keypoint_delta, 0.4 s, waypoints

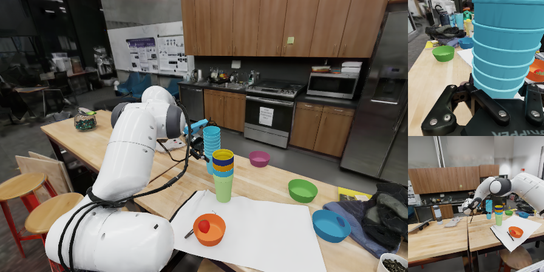R 21 497 797, 66 29 -69, -73 2 -68, 71. Camera 655, -2 43 90, 100 5 0

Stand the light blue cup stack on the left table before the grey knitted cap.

R498495499470493469530489524
